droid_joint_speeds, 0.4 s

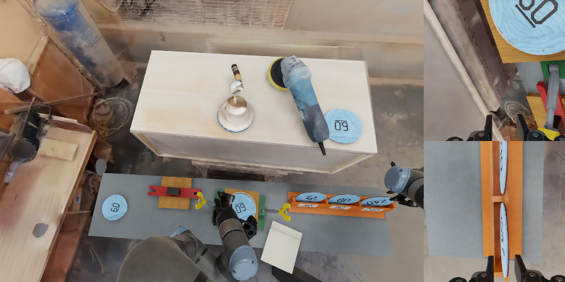R joints -105 -116 -119 -46 87 -105, 400 -592 848, -20 0 -98, 98 -1 -20, 26. L joints -127 -123 -146 25 126 -281, 350 93 884, 63 25 -73, -76 38 -53, 30. Camera 252 84 1770, 35 5 -94, 6 -100 -3

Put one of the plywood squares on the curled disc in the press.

[0.00, 0.00, 0.00, 0.00, 0.00, 0.00, 0.71, 0.50, 0.48, -0.05, -0.56, -0.21, 0.87, 0.66]
